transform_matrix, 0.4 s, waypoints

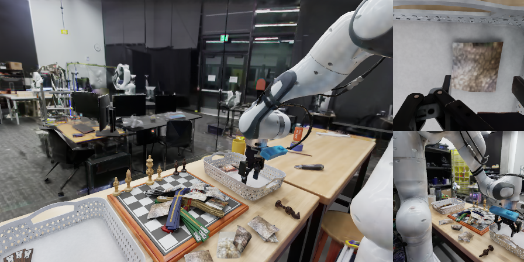R 431 -194 48, 0 2 -100, 9 100 2, 73. Camera 58 498 443, 70 -67 -24, -68 -73 6
matrix: -0.996 0.086 -0.003 0.431 0.086 0.996 0.016 -0.194 0.005 0.015 -1.000 0.048; gripper: 0.073

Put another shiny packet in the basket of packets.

matrix: -0.935 -0.355 0.003 0.448 -0.355 0.935 0.004 -0.098 -0.004 0.003 -1.000 0.129; gripper: 0.068
